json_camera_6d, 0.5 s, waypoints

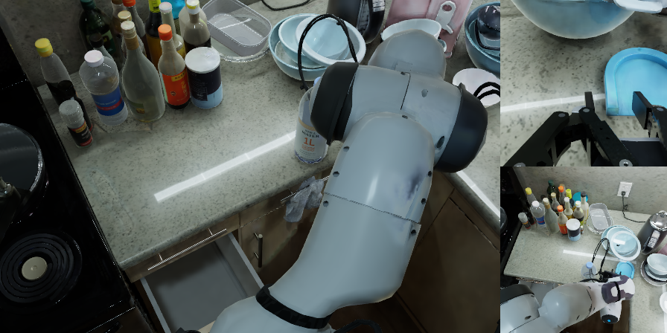R 257 -163 1304, -30 -32 90, 93 -31 20, 45. Camera 1030, 0 -55 -83
{"arm": {"position": [0.257, -0.163, 1.304], "rotation": [-0.212, -0.897, -0.387, 0.931, -0.306, 0.199], "gripper": 0.045}}

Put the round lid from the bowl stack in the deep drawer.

{"arm": {"position": [0.255, -0.169, 1.322], "rotation": [-0.198, -0.902, -0.384, 0.939, -0.288, 0.191], "gripper": 0.044}}
